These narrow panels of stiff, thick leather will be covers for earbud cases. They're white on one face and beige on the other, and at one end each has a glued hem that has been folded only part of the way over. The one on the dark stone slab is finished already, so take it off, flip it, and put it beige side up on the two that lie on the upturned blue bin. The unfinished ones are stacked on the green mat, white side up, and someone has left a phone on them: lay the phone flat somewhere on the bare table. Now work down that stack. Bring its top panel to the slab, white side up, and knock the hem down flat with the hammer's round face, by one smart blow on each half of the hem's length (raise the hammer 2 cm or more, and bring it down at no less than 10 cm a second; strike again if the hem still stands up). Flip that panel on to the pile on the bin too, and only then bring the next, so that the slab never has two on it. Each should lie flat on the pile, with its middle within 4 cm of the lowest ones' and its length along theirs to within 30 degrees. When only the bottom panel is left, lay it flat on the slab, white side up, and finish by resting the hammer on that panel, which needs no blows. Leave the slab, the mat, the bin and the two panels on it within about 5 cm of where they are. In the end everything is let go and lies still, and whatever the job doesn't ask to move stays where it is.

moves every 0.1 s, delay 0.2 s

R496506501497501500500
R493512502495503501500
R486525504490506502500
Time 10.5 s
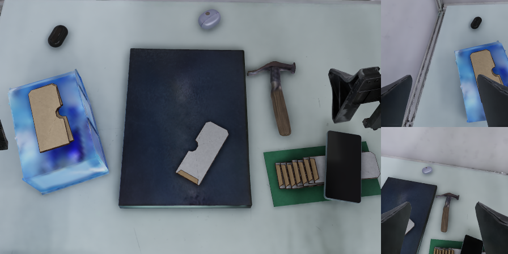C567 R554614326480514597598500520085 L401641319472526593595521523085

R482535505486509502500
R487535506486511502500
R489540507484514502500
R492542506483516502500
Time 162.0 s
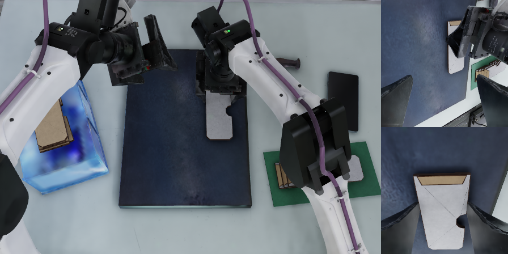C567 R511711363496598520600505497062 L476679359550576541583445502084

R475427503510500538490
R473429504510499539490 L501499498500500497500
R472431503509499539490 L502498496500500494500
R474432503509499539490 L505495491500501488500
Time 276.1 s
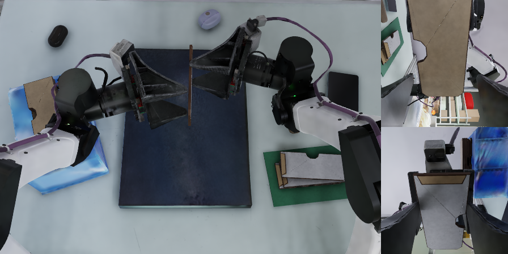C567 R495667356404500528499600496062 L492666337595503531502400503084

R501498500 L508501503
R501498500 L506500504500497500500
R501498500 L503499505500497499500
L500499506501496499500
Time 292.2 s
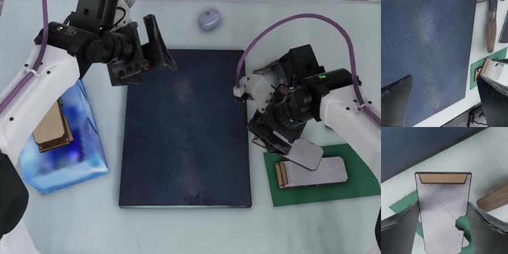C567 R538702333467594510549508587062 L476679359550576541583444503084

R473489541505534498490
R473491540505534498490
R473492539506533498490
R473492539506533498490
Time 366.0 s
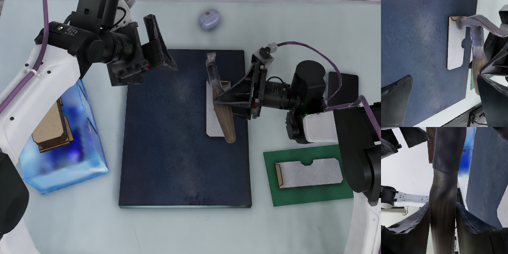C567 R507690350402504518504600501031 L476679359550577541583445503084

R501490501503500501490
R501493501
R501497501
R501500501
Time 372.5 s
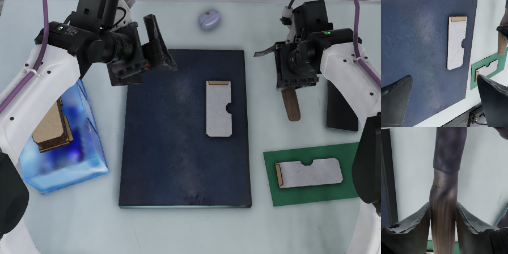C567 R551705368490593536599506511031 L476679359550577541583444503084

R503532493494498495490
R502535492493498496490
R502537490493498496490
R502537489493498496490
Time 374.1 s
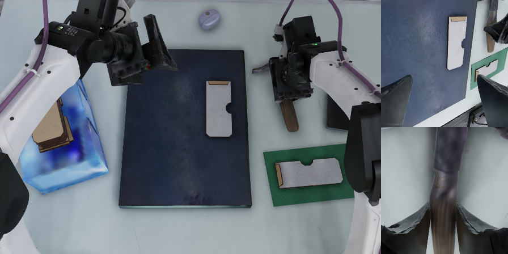C567 R552718366495595530599501513031 L476679359550577541583444503084

hold
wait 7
R500499499500500500534
R500499499500500500534
R500499499500500500529
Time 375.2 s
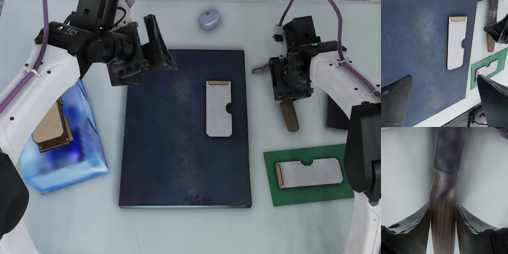C567 R552718366495595530599501514033 L476679359550577541583444503084

hold
R500493499
R500488499
R499474499
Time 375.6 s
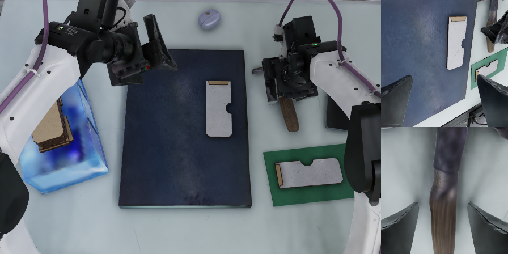C567 R552718366495595530599501514064 L476679359550577541583444503084

R497461501
R484456503501502500519
R472458502501503500519
R459472497498504500513
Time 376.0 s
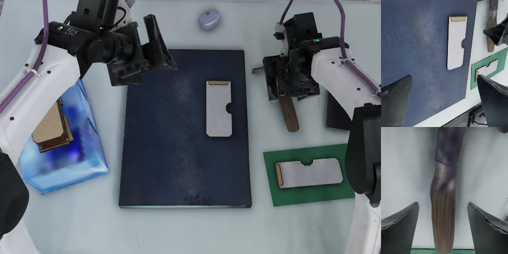C567 R552713366495595529599501514067 L476679359550577541583444503084

R453486492496506500500
R455496491495508500500
R458507492493510500500
R459515492492511499500
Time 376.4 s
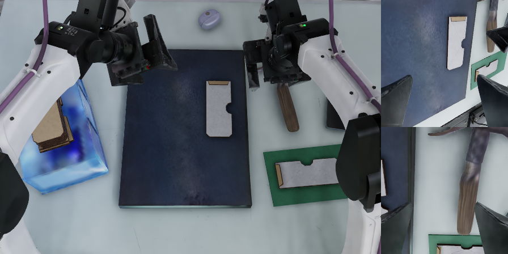C567 R539701367494594534599501514083 L476679359550577541583444503084

R461518493492511498500
R459516493493511498500
R460514493493511498500
R466513494494510498500
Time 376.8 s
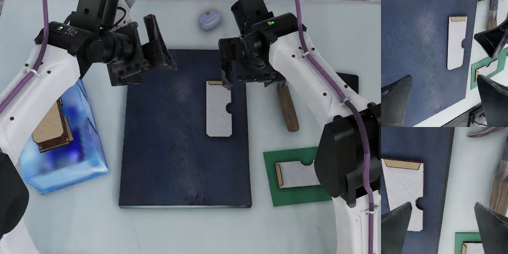C567 R525701367495595531600502509083 L476679359550577541583444503084

R474519493494510498500
R482524492494509497500
R490524494494508497500
R495525497495506497500
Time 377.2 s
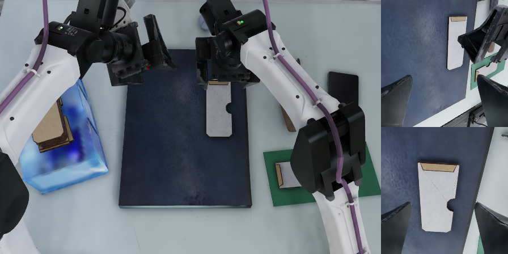C567 R513701366496595530600503504083 L476679359550577541583444503084

R499525498496505498500
R501524498497504498500
R501524498497503498500
R501525498497503498500
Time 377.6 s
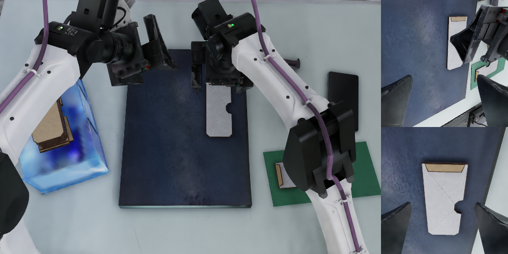C567 R511704366498596528600502501083 L476679359550577541583444503084

R500524500498503498500
R500524500498503498500
R500524499498503498500
R500523499498503498500
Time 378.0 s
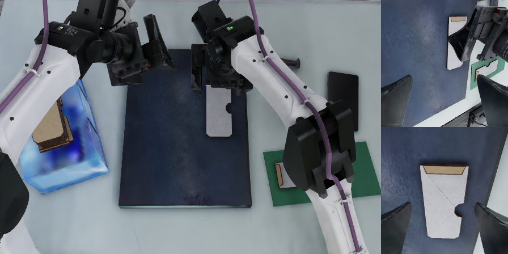C567 R511706365498596527600502501083 L476679359550577541583444503084

R501521498498503498500
R500518499498502498500
R500517499498502498500
R500515499498502498500
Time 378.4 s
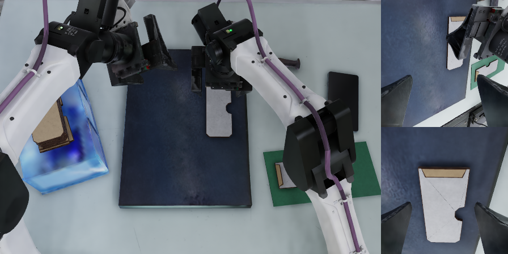C567 R511709366498596528600502500083 L476679359550577541583444503084

R500515499498502498500
R500515499498502498500
R500513498
R499507499
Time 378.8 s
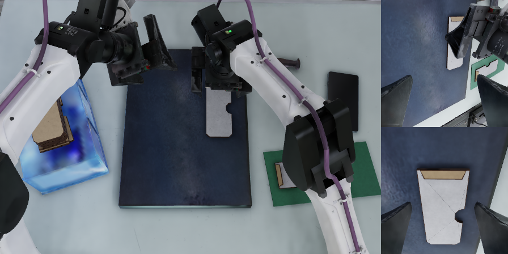C567 R511710366499596527600501499083 L476679359550577541583444503084

R499502500
R500502499
hold
hold
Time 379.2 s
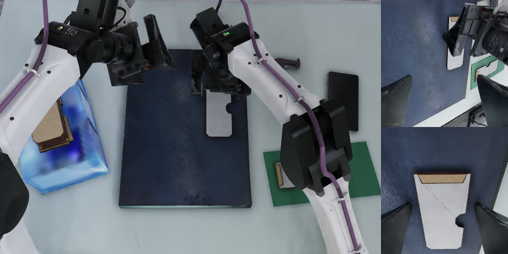C567 R511712365500596526600500498083 L476679359550577541583444503084

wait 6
R500502499499500500467
R500501499499500500467
R502501499499500500476
R503501499499500499489
R503501499499500499489
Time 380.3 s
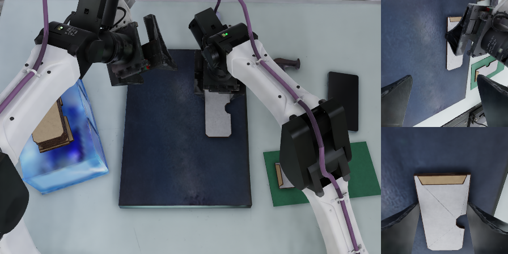C567 R510712366500596527600501498062 L476679359550577541583444503084

R503501499499500499489
R503501499
R503501499
R503501499
R502501499
R502501499
R502501499
R502495500
R501490500
R500478498499500503490
R498466498500500507490
R495457497501500514490
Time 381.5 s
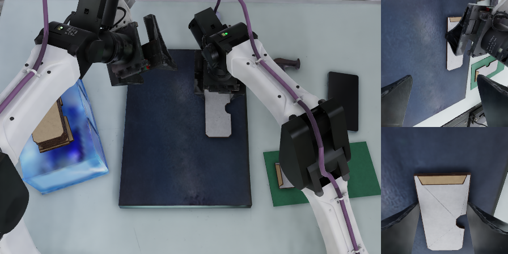C567 R511712365500597526600500498062 L476679359550577541583444503084

R489449498502500522490
R486441498504500529490
R482433498506500533490
R477428502509500537490
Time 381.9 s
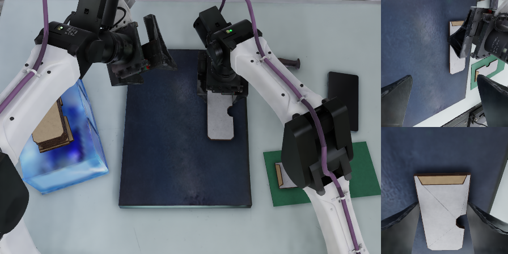C567 R512711362496598519600505497062 L476679359550577541583444503084

R472427506511500538490
R471430505511499539490 L501499498500500497500
R471433505510499539490 L503497496500501495500
R471434504510499539490 L506494491500501488500
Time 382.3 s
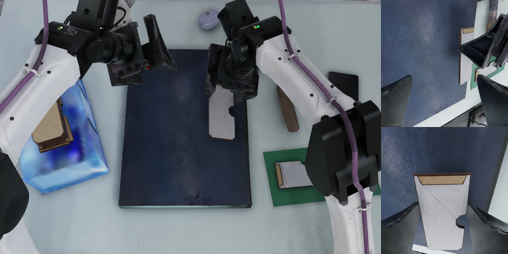C567 R512702360474595519596527494062 L476679359550577541583444503084

R472432504510499539490 L510490486500502482500
R472430503511499540490 L512484483500502477500
R473428503512498540490 L514478485501502473500
R474427503513498540490 L516476486501502471500
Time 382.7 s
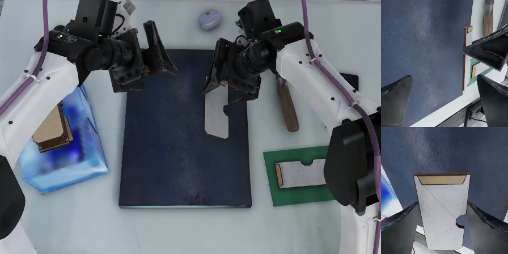C567 R509696358451585520585551490062 L478680355556573539579438503084

R474426503513498540490 L517476485501503470500
R475427502513498540490 L517476485501503470500
R476426500513497540490 L517475485502503470500
R478425499514497540490 L517473485502503470500
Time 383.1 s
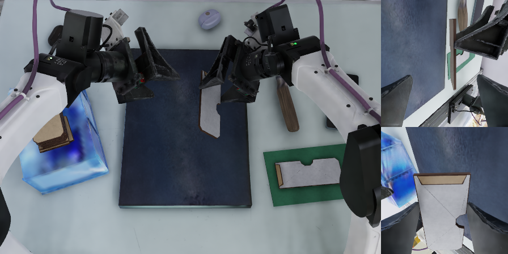C567 R505690357432569523568572486062 L481677350572559538562422504084

R480424499515496540490 L516471485502504470500
R484428500516496532490 L512474491503503477500
R485427499516495531490 L511474490503503477500
R487428497517495530490 L509475490503503479500
